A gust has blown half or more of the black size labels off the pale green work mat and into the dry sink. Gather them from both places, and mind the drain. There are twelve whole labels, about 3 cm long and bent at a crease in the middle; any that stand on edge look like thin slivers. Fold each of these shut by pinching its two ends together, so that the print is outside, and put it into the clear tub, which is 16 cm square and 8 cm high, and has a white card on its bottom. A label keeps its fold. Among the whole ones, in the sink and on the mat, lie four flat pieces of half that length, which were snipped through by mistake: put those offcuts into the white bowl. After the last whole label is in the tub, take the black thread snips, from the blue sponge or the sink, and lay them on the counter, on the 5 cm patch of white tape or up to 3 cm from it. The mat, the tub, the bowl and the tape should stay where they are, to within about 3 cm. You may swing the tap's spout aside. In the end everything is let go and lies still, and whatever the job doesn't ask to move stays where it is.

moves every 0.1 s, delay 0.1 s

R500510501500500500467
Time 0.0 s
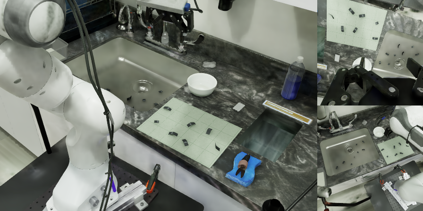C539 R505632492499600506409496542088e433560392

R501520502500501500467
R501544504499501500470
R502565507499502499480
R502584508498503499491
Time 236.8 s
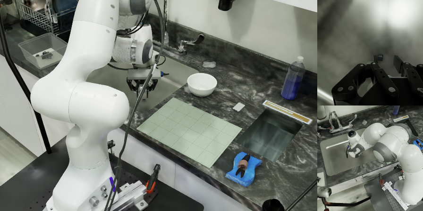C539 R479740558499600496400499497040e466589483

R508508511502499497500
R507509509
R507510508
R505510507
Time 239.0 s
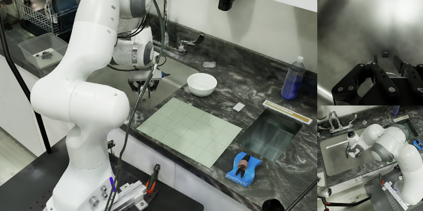C539 R481743562502600498400502496040e466593485

hold
hold
hold
hold
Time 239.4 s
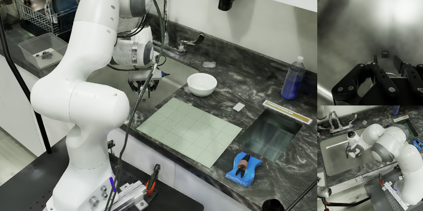C539 R481742561502600498400502496040e466592485

hold
R499505498500505501500
R498508496500509501500
R498510495500508501500
R498511496500506501500
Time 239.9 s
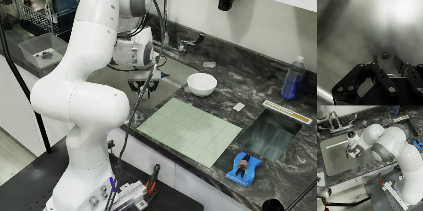C539 R481743560502600497400502500040e466592484

R498509499501504501500
R499508502
R499507504
R500507504
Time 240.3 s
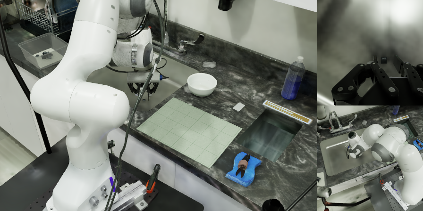C539 R481744558501600496400501503040e466592484

R500506505
R500506505
R499506504
R499506503
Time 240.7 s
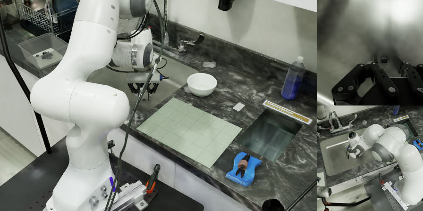C539 R481744559501600497400501504040e466592485

R499505503
R500503503
R500500503
R501499503
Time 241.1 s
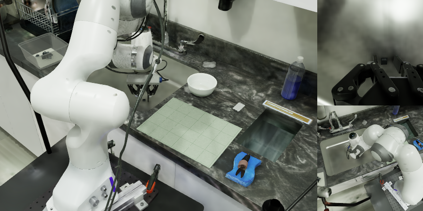C539 R480746559500600498400500505040e466593485

R501499503
R500499502
hold
hold
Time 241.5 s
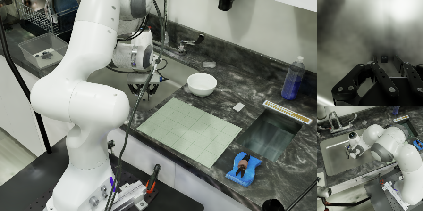C539 R481745560501600498400501505040e466593485

hold
hold
hold
hold
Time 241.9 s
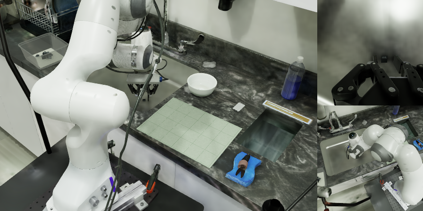C539 R481745560501600498400501504040e466593485

R500500499
hold
hold
hold
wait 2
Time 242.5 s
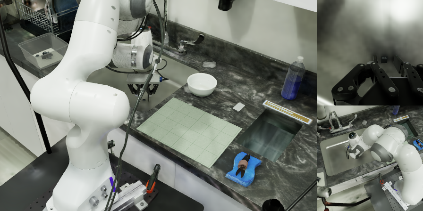C539 R481745559501600498400501504040e466593485

hold
R500500500500500500460
R500500500500500500460
R500500500500500500464
R500500500500500500474
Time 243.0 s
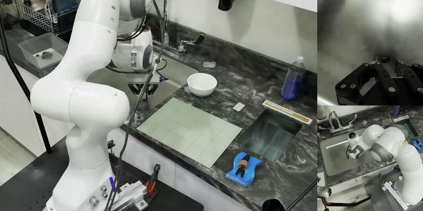C539 R481745559501600498400501504016e466593485

R500500500500500500485
R500500500500500500489
R500500500500500500489
R500500500500500500489
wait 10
R501492500
R501483500
R507464496
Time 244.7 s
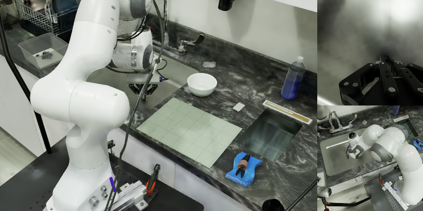C539 R481745560501600498400501504012e466593485

R513446492500501500490
R529430482500505500490
R543420470500509500490
R554418460500514500490
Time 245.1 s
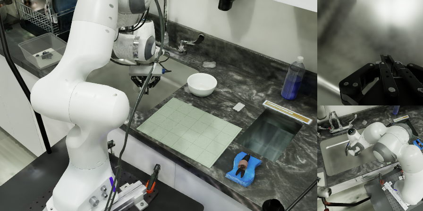C539 R485734561501600498400501507012e466587480

R558418454501517500490
R557421452501519501490
R554423452501520501490
R553425453501521501490
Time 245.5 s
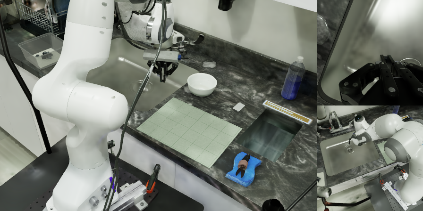C539 R505711552501600498403502524012e468574467

R553427454502521500490
R559441453502523500490
R565454451502524500490
R566483451501520500490
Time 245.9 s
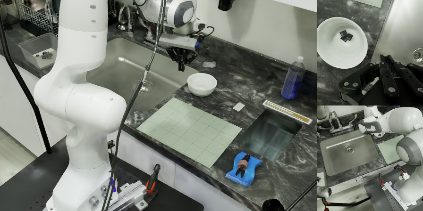C539 R523691541500600499409501543012e468566455

R565507454500516500490
R544533469500510500490
R524550483500505500490
R510551497
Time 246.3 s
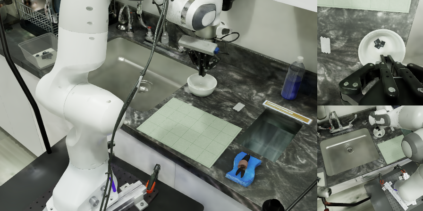C539 R541691528500600499417500556012e472566452

R503545502
R501528503502500499514
R502513503502500499514
R502502502502500499513
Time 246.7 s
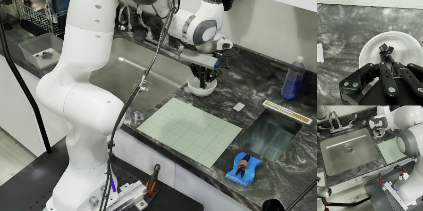C539 R542703527499600497418501557017e476570457

R503498502
R503498502
R502498502
R502499501
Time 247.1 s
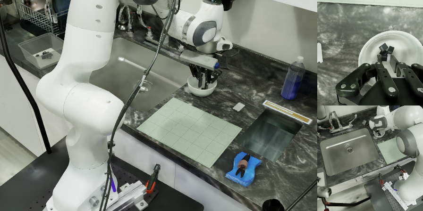C539 R542704528499600498418501557025e476570457

hold
hold
R500500498
R499500498
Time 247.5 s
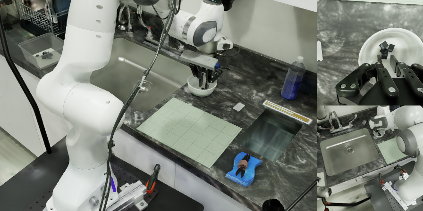C539 R543704528500600499418500557025e477570457

R498500498
R498500498
R498500498
R499499498
R499499498
R499498499
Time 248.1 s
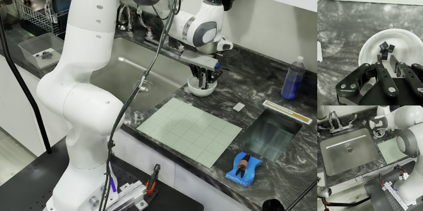C539 R543704528500600499418500557025e477570457

R500498499
hold
hold
hold
hold
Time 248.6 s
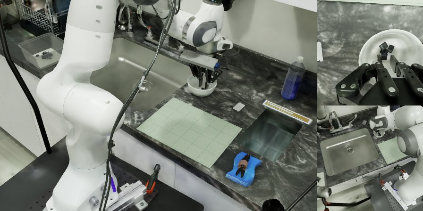C539 R543703528500600500418500557025e476570456

hold
R500492498
R500483497
R500465484502500498500
R500451471503500497500
R500451445504499497500
R499457424504498496500
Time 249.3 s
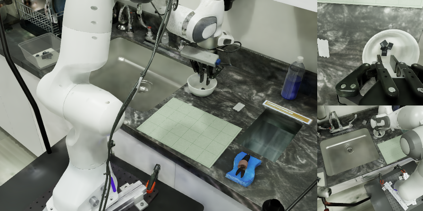C539 R544695526502600503418500557025e473566451

R499473409503496496527
R499487404503496496527
R500497404503495496524
R502501407503494497514
